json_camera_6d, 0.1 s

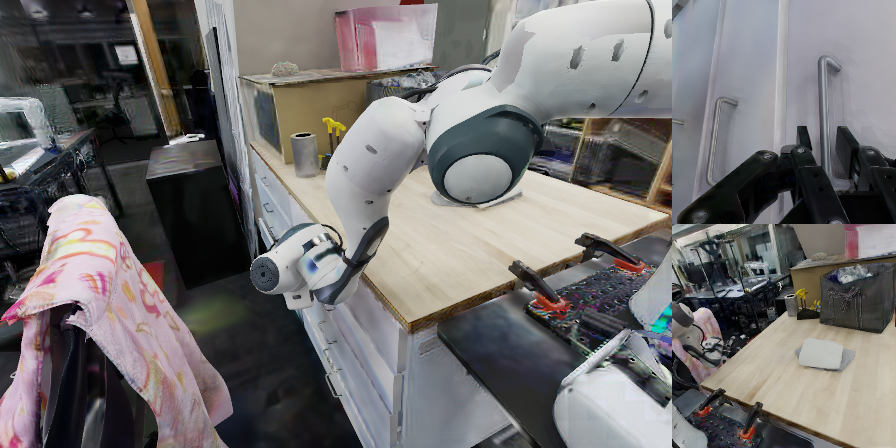R -41 131 964, 28 9 95, 59 -80 -10, 26. Camera 629, -7 -88 -48
{"arm": {"position": [-0.041, 0.131, 0.964], "rotation": [-0.753, -0.595, 0.281, 0.593, -0.799, -0.101], "gripper": 0.026}}

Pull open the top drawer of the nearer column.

{"arm": {"position": [-0.041, 0.130, 0.963], "rotation": [-0.754, -0.595, 0.278, 0.593, -0.799, -0.103], "gripper": 0.023}}
